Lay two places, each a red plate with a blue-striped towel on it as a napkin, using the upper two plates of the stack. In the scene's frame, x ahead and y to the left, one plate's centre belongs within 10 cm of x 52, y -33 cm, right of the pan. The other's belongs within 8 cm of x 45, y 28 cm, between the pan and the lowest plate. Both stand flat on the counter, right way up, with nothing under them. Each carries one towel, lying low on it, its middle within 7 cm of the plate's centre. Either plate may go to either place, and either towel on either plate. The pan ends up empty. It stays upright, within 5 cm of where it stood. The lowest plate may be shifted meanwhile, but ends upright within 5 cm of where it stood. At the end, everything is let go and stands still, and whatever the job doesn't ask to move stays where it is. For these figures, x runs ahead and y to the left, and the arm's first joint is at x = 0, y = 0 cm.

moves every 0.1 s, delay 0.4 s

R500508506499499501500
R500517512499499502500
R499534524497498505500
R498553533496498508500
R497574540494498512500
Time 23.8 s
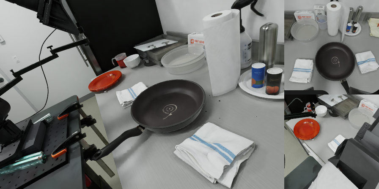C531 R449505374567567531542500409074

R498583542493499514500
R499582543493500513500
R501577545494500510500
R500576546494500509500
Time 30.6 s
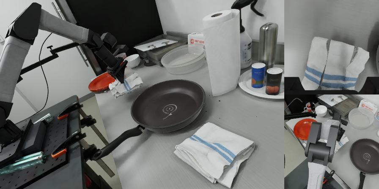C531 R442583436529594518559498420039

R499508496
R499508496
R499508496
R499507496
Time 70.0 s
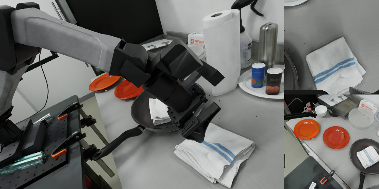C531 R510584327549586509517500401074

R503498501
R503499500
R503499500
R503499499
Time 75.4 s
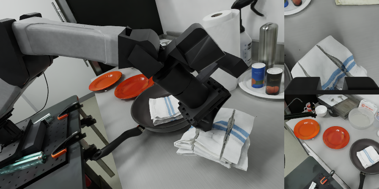C531 R517578321549587510518501402008

hold
R500498500
R501498499
R501498500
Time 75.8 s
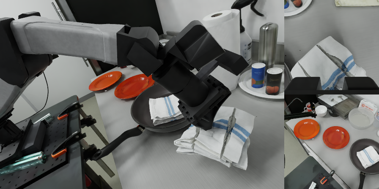C531 R517577321549586510518501402008

R501498500
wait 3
R497492507
R493484515
R484474532500499499493
R479464546500498499493
R477467566500495497493
R478475579501493495493
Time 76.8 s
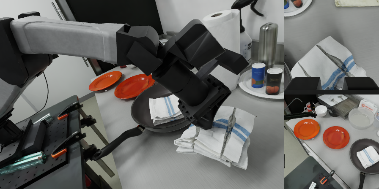C531 R517576321549587510518501402008

R472489585501493496493
R468499584501493497493
R466503580501494498493
R467501578501494497493
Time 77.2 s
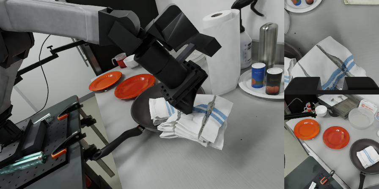C531 R508568333547588510521500402008

R468497577501494497493
R469494578501493496493
R468495580501492497493
R465498579501491498493
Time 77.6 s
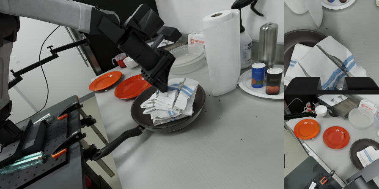C531 R496567361545588516533501406008

R462501578500489500493
R459503576499488501493
R459504575499486502493
R460505576498485503493
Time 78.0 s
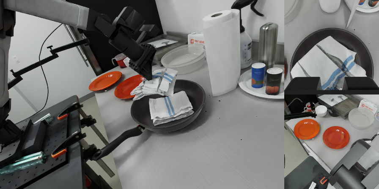C531 R485565387544587522545500411008

R462509577497485504493
R458519574495484506493
R453527569493484508493
R450531564491484509493
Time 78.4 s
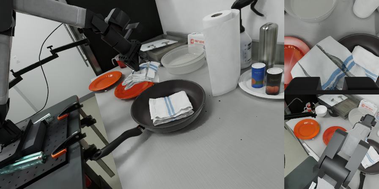C531 R472563413541587529560499420008

R457543551492487509493
R463553539492489508493
R473570517492494508493
R482582502492497507493
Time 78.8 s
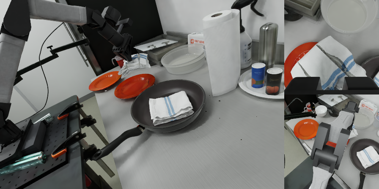C531 R462561441535586537574499433008

R489579493494499506493
R493571495497500503493
R495557497
R496549499
